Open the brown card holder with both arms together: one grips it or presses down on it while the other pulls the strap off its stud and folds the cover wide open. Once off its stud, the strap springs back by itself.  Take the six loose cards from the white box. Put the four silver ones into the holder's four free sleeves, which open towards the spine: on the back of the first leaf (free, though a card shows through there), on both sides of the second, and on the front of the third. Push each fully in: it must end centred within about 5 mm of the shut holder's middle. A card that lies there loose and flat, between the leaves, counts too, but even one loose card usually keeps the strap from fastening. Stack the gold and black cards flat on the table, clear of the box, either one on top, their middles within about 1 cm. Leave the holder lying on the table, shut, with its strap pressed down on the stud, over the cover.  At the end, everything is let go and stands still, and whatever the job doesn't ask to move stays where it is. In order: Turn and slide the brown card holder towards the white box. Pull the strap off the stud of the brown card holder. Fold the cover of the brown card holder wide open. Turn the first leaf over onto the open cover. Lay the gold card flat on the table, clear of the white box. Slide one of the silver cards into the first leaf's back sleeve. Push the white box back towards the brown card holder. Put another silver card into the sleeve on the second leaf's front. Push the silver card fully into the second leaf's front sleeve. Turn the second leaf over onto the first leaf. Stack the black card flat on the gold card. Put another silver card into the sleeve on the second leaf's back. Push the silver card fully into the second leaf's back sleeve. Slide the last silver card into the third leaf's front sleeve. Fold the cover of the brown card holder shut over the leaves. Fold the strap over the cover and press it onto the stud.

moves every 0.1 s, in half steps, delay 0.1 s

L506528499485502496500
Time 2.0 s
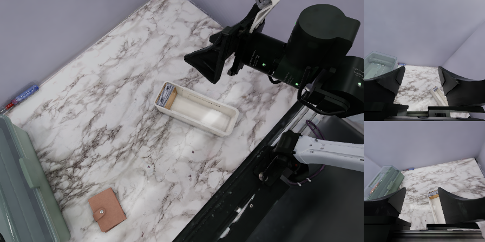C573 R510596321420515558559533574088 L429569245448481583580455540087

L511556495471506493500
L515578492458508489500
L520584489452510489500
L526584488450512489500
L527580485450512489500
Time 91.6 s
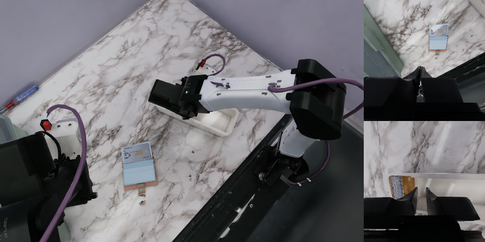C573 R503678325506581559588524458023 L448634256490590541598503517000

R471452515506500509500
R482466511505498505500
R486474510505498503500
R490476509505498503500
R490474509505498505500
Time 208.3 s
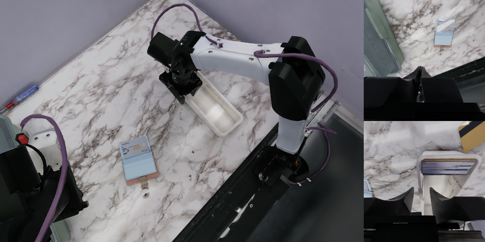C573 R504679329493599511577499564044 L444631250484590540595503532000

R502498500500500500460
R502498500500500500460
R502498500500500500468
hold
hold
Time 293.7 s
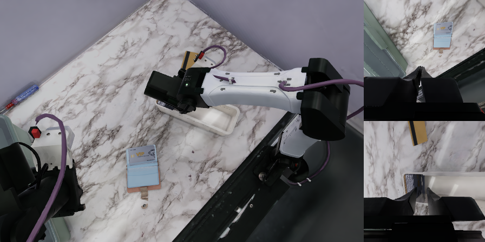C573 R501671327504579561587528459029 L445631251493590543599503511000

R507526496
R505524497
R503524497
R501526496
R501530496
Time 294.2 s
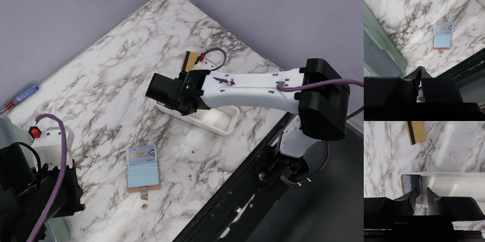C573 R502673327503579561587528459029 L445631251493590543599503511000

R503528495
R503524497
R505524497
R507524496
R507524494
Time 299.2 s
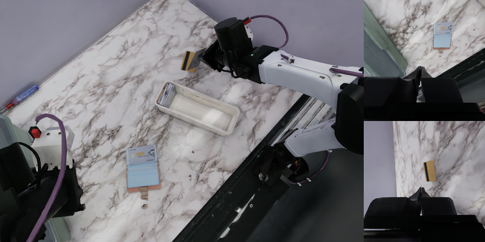C573 R519666363468565569566567467001 L445631251493590543599503511000

R451580545530472538500
R451552518527478528500
R460516512528484524500
R475492506523490517500
R483494498515494511500
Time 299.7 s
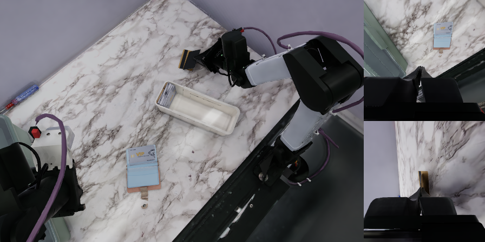C573 R515683371452553570557580479000 L445631251493590543599503511000

R487492497512494507500
R488492495510494508500
R490494492508494506500
R490494492508494506500
R492494492508494506500
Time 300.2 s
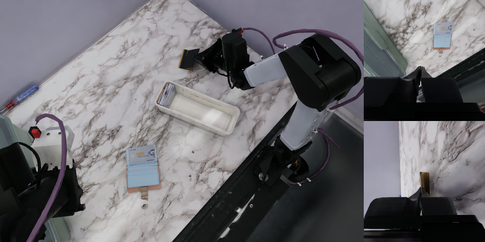C573 R515683372451550572555581481001 L445631251493590543599503511000

R492494492508494506500
R492494492505496505500
R491490498505496505500
R492490500
R494492501
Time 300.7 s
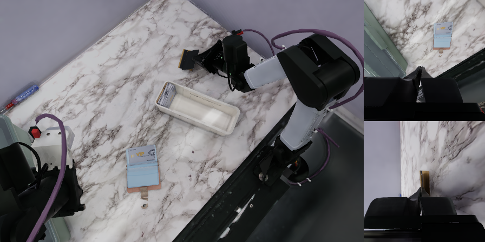C573 R514682371449548572554583484001 L445631251493590543599503511000

hold
hold
R501504498
R501504498
R502504500
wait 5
R495500505
R490500509
R486500512
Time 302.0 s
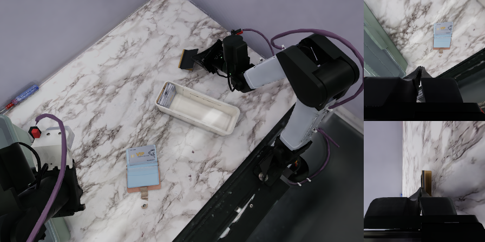C573 R514682371448546572553583485001 L445631251493590543599503511000

R481498517
R481492523
R484494520
R490496517
R493500512
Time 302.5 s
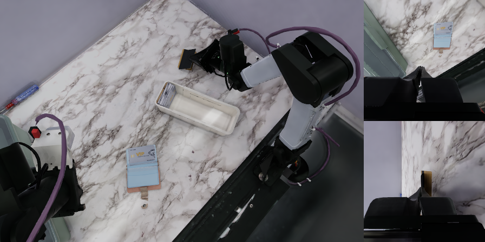C573 R511683372447547571554583485001 L445631251493590543599503511000

R495500512
R497500511
R496498509
R498498509
R498498509
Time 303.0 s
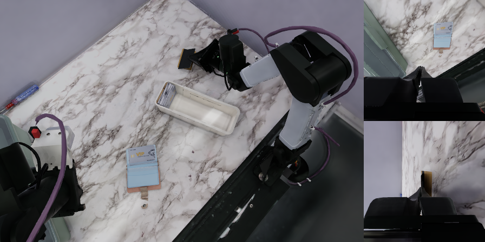C573 R511683373447546571553583486001 L445631251493590543599503511000

R498498509
R498500509
R499500506
hold
hold
hold
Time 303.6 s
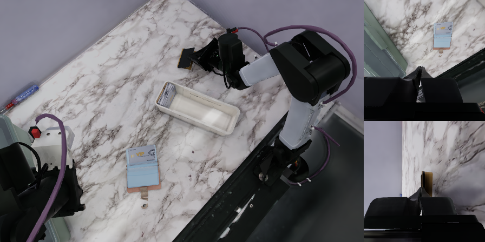C573 R510683373447546571553583486001 L445631251493590543599503511000

hold
R500498502500502500532
R500496500500502500532
R506494499500502500527
R512490497
R523486494
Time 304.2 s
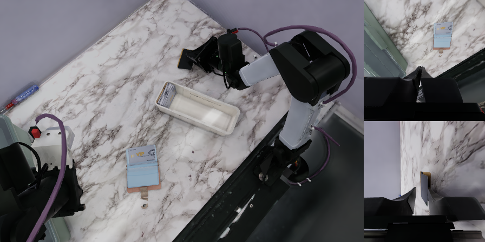C573 R511684373449548571555582484032 L445631251493590543599503511000

R533482492
R538472487
R540462486
R534426488
R527396485505494503500
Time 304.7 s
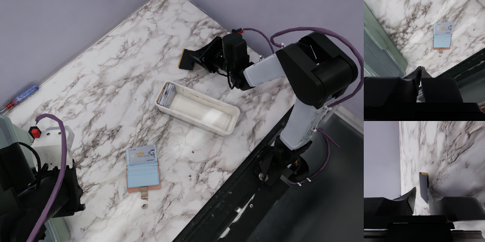C573 R515682373450549572554582482032 L445631251493590543599503511000

R519414485504494501500
R512446489502494501500
R506484492500494500500
R504504493498494499500
R505498497
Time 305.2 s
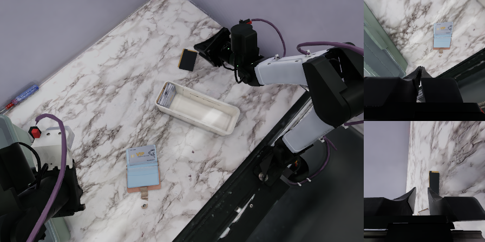C573 R518671372450547573554583483032 L445631251493590543599503511000

R504494499502494501500
R502492500
R502492500
R498492499
R500492500
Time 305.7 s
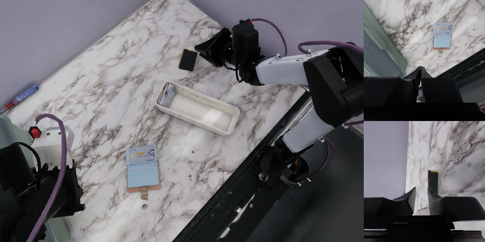C573 R518671371448548571554583484032 L445631251493590543599503511000

R500494500
R500494502
R500494502
R500494502
R500494502
R500496500
hold
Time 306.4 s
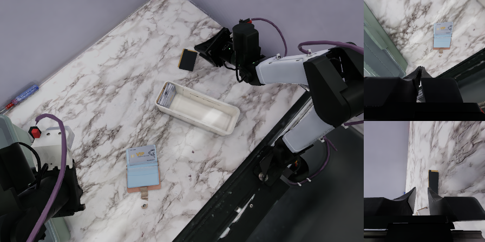C573 R518671371448547571554583485032 L445631251493590543599503511000

hold
hold
hold
hold
hold
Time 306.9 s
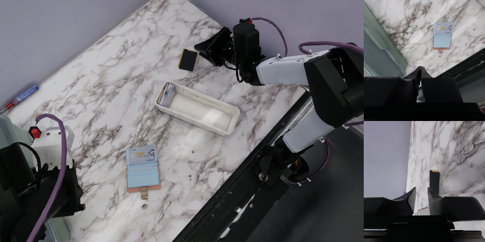C573 R518670371447546571554583486032 L445631251493590543599503511000

hold
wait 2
R474480461480496484468
R450460422462492470468
R430444389444490456479
R419438371436488448500
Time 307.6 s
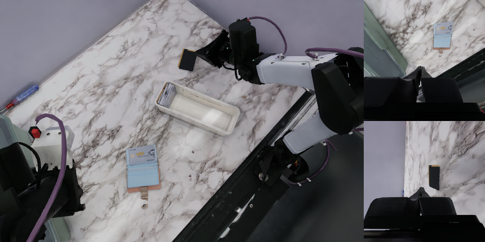C573 R510663364447555565560578483000 L445631251493590543599503511000

R437502357420494435500
R460568343409498421500
R466614333403498414500
R473628330404496410500
R504608373432502430500
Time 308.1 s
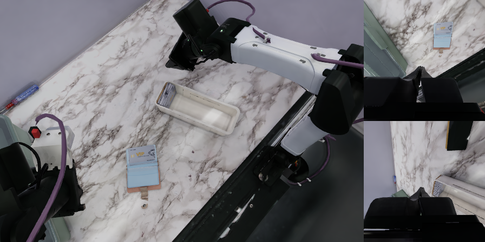C573 R489660341462588530582547468000 L445631251493590543599503511000

R528578421455506451500
R547552458474510469500
R540534480485510479500
R532530486488508482500
R530528489490506484500
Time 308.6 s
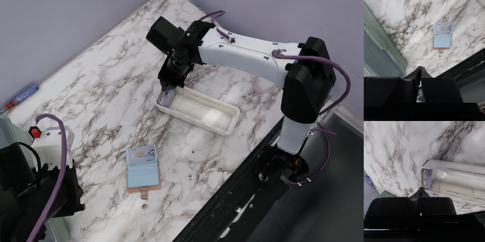C573 R489668331476596517588528463000 L445631251493590543599503511000

R526524490490506484500
R526524490490506486500
R526524490490506486500
R523524492490506486500
R519520493493504487500
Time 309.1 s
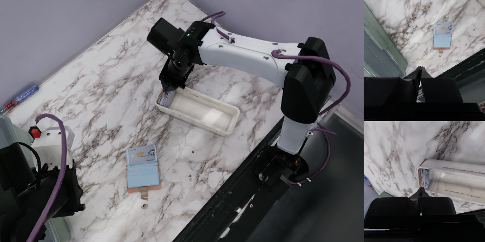C573 R490668331478596515588526461000 L445631251493590543599503511000

R514518497496502491500
R506506501
R501498504
R497496505
R497496505
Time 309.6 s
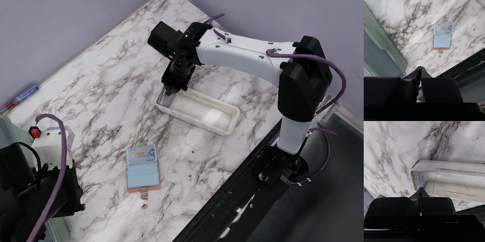C573 R493671329484598512589520459000 L445631251493590543599503511000

R497496505
R497496503
R497496503
R497496503
R496496501
R496496501
R496496501
R496496501
R497496503
R496496501
R496496501
R498496500
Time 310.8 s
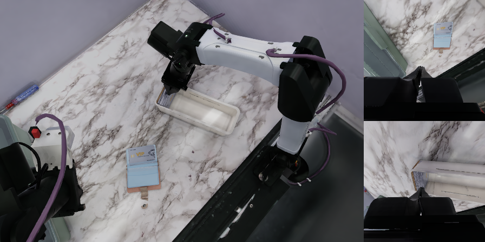C573 R493671330484598513589520459000 L445631251493590543599503511000

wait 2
R499504502
R499510504
R499516504
R503518503
R506526501
R508532498
R509532496
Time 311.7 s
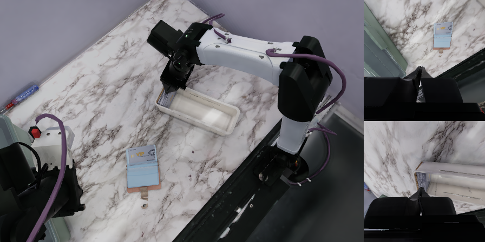C573 R491671331481597514588523459000 L445631251493590543599503511000

R507526496
R507524496
R509522496497500495500
R511524493495500495500
R511524493495500495500
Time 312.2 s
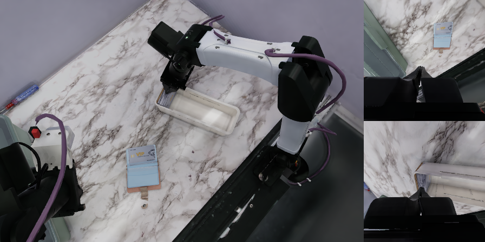C573 R491672331481597515588524459000 L445631251493590543599503511000

R511522493497500495500
R505514497
R501508498
hold
hold
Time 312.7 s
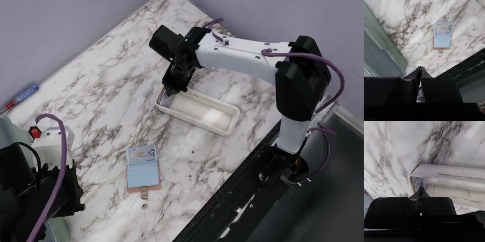C573 R493675331483598513589521459000 L445631251493590543599503511000

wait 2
R500506500
R502512500
R502514500
R500510500
R500506500
R500506500
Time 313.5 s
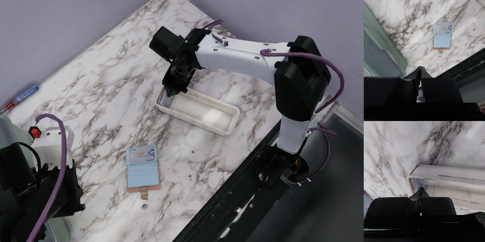C573 R493676331483598513589521459000 L445631251493590543599503511000

R500504500
R500506500
R500504500
R500504500
R500504500
R505504497
R511504495
R518506491
R526506488
R532506486
R539506482497498495500
R543506481494498493500
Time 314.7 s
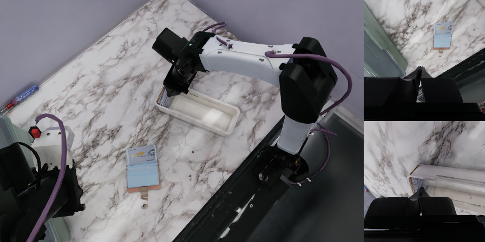C573 R493676331479596516587526459000 L445631251493590543599503511000

R548508478493498489500
R550508478493498489500
R550508478495498487500
R544506479495498487500
R539504482495498487500
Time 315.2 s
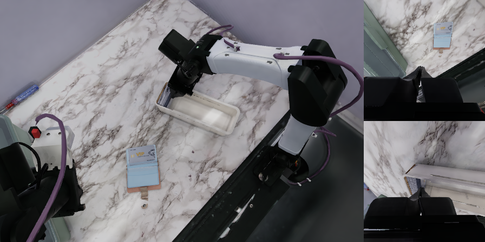C573 R496676329477596516587527459000 L445631251493590543599503511000

R530492487495498489500
R526482488495498489500
R520470489495500489500
R513458493496500491500
R506456499514504488522
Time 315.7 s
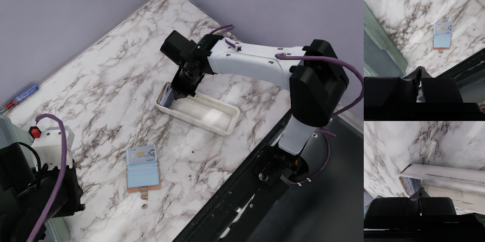C573 R499676328481597513588523459000 L445631251493590543599503511000

R499460502530508489522
R504470501544512485520
R501470498550516486500
R505466503555520489500
R503460514560522492500
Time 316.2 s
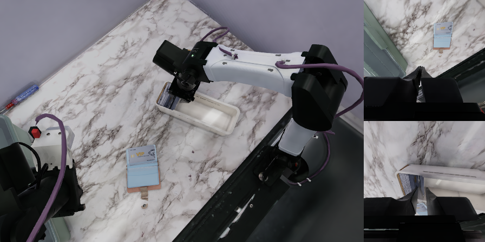C573 R500675326492596528590519461022 L445631251493590543599503511000

R503458520562524493500
R503456520563524495500
R503456520549520500500
R503458520534516504500
R505462519522514505500
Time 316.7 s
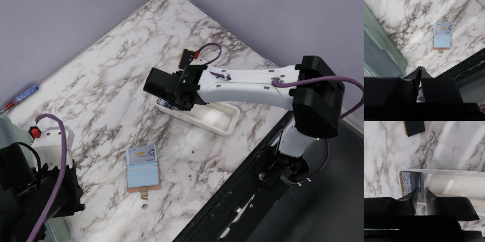C573 R500674326502584555589523461022 L445631251493590543599503511000

R502464516516510506500
R500466510512508505500
R499468506510506506500
R499470502508504506500
R498472500505502505500
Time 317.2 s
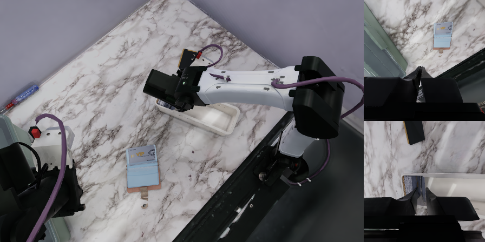C573 R500673329504580560587526459022 L445631251493590543599503511000

R498478499
R498488499
R498496499
hold
hold
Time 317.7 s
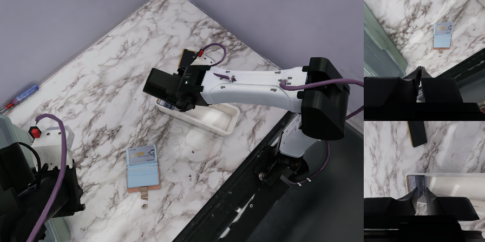C573 R500669329503579562586529459022 L445631251493590543599503511000

hold
R498504500
R498504500
R498504500
R498504500
R498504500
R500504500
R500506500
R502506500
R501506498
R501506498
R501506498
R508514492498498499507
R515522486498498499507
R517524484497498497506
R513528485
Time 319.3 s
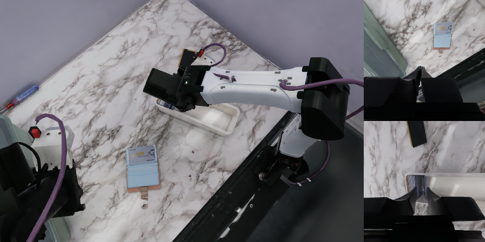C573 R502671328504579561587527459028 L445631251493590543599503511000

R503522489
R500524492
R502522493
R499522494
R499524494
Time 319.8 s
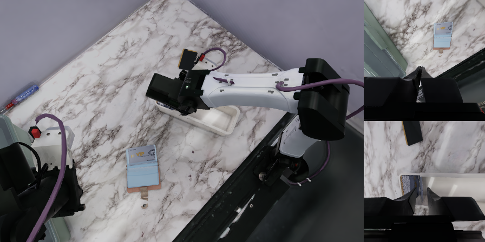C573 R502673328504579561587527459029 L445631251493590543599503511000

R499530494
R501528494
R501524494
R501518494
R502514493
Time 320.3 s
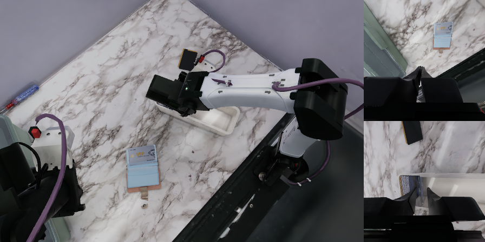C573 R501675328504579562587528459029 L445631251493590543599503511000

R502516493
R504514493
R501508496
R499504496
hold
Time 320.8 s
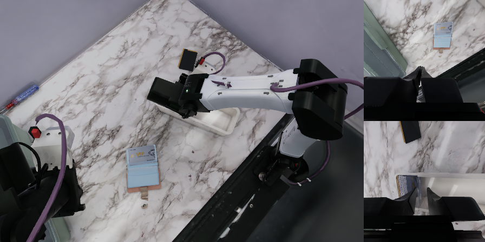C573 R502677327504579561587527459029 L445631251493590543599503511000

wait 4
R497500503
R491502504
R487502507500500500493
R482498509500500502493
R476490512501500504488
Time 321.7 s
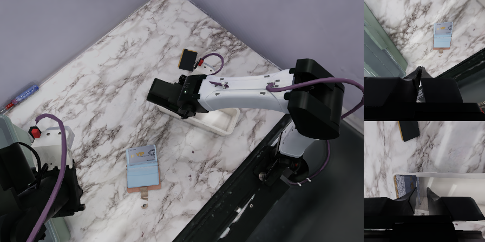C573 R502679327505580560588526459025 L445631251493590543599503511000

R471484515501500506493
R473482515501500506495
R478484511
R486484510501500506484
R488484509503500503484
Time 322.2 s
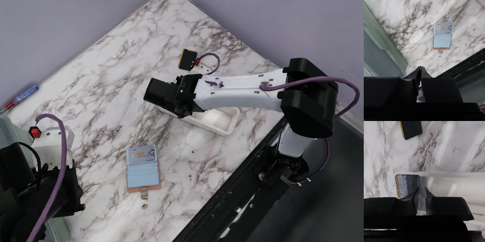C573 R500679327505580560588526459013 L445631251493590543599503511000

R488482511503500505491
R501492506
R499492506
R499492504
R499492504
